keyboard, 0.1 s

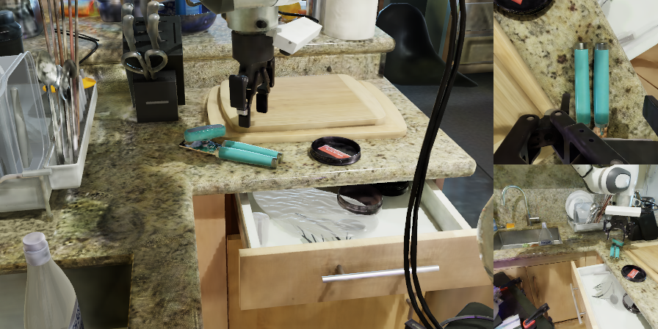R 13 406 913, 2 100 -3, -43 -2 -90, 70. Camera 502, 0 49 87, 100 0 0

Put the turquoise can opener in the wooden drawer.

> a1 f2 x1
